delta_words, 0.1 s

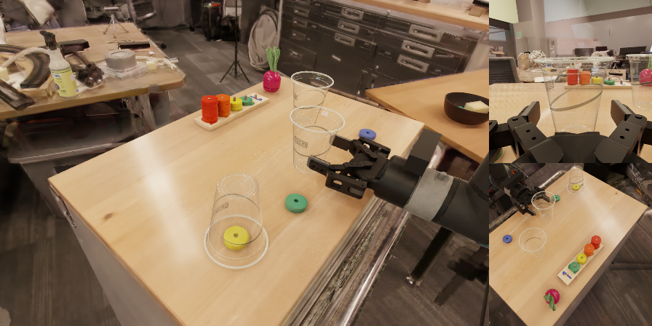R 154 299 428, -79 0 61, 61 0 79, 85. Camera 349, 2 61 79, 100 -4 0

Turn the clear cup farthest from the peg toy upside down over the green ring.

R left 25 up 1 away 19 tipaway 0 close 1
